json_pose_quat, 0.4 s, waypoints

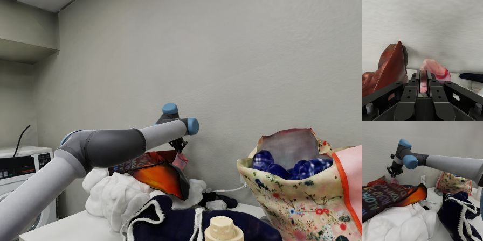R 904 397 267, 48 35 -80, 26 -93 -25, 9. Camera 31 -507 444, 71 71 -1, 70 -71 -6
{"arm": {"position": [0.904, 0.397, 0.267], "rotation": [0.157, -0.945, -0.090, -0.271], "gripper": 0.009}}

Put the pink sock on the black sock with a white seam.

{"arm": {"position": [0.918, 0.407, 0.152], "rotation": [0.214, -0.950, -0.100, -0.205], "gripper": 0.000}}
